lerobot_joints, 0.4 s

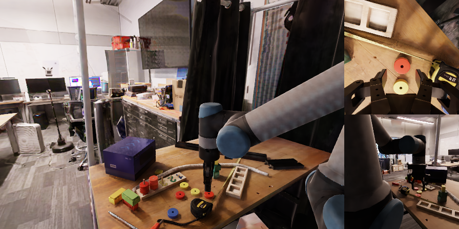R joints -341 -82 -134 -54 90 169, 379 -8 57, 0 0 -100, -51 86 0, 50. Camera 48 473 471, 71 -66 -24, -68 -73 -3
{"j1.pos": -340.6, "j2.pos": -81.8, "j3.pos": -134.2, "j4.pos": -54.2, "j5.pos": 90.1, "j6.pos": 168.9, "grip.pos": 59}

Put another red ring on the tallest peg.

{"j1.pos": -340.8, "j2.pos": -82.7, "j3.pos": -135.7, "j4.pos": -51.6, "j5.pos": 90.3, "j6.pos": 169.2, "grip.pos": 59}
